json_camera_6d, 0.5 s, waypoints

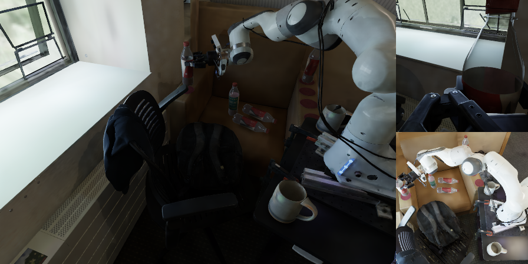R -65 -366 1171, -99 12 -7, -13 -68 72, 63. Camera 588, 1 -76 -65
{"arm": {"position": [-0.065, -0.366, 1.171], "rotation": [-0.039, -0.726, -0.686, -0.132, -0.677, 0.724], "gripper": 0.063}}

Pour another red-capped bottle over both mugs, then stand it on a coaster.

{"arm": {"position": [-0.075, -0.363, 1.181], "rotation": [-0.027, -0.732, -0.681, -0.093, -0.676, 0.731], "gripper": 0.023}}
